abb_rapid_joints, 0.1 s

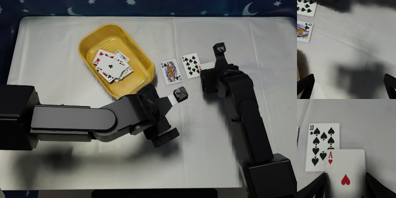R joints -17 12 14 -89 -15 -1 66, 502 -179 31, 59 13 -80, 22 -98 0, 55. L joints 65 -28 -98 115 65 26 -53, 346 -18 111, 21 -45 -87, -91 -42 0, 99. Camera 180 24 734, 32 0 -95, -2 -100 0
T_ROB_R: MoveAbsJ [-16.9,11.6,14.1,-89.4,-15.0,-1.3,66.0], vmax, fine, tool0;
T_ROB_R: g_MoveTo 54.9;
T_ROB_L: MoveAbsJ [64.7,-27.7,-97.6,115.3,64.6,26.0,-52.6], vmax, fine, tool0;
T_ROB_L: g_MoveTo 99.2;

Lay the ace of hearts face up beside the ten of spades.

T_ROB_R: MoveAbsJ [-20.0,12.4,13.4,-86.1,-16.7,0.7,65.1], vmax, fine, tool0;
T_ROB_R: g_MoveTo 51.0;
T_ROB_L: g_MoveTo 100.0;
